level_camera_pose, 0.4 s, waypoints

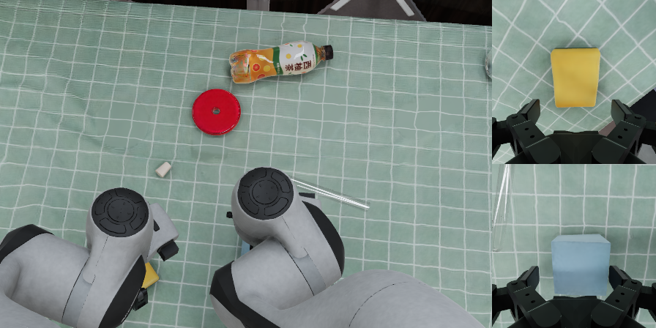R 26 1013 160, 1 100 0, -8 0 -100, 85. L -222 1010 89, -21 97 -15, 57 -1 -82, 85. Camera 1088, 0 96 28, 100 0 0
R507753290501600500492500400085 L445752272479597485557499418085

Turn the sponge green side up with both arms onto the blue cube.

R507742288500600500493500400085
